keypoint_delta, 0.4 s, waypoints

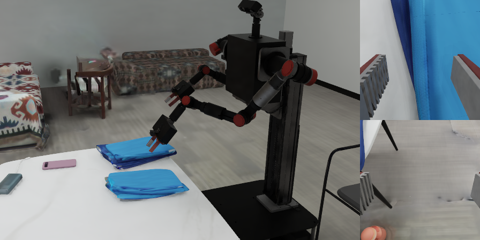R -66 716 2266, -75 61 -25, -32 -1 95, 70. L -146 803 1810, -61 79 -9, -32 -14 94, 44. Camera 888, 0 34 94, 100 0 0

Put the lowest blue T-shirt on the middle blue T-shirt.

R500500500500500500500500500 L496503509500501499500500499
